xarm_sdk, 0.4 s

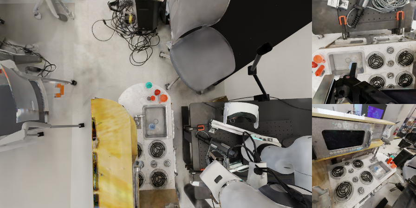R 365 -4 510, -6 3 -100, 1 100 3, 88. Camera 565 -215 1078, 0 -6 -100, -100 0 0
arm.set_servo_cartesian([364.7, -3.6, 510.1, 178.2, -3.3, 179.3])
arm.set_gripper_position(848)

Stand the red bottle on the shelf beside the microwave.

arm.set_servo_cartesian([382.0, -22.8, 476.7, 182.8, -7.0, 186.5])
arm.set_gripper_position(677)
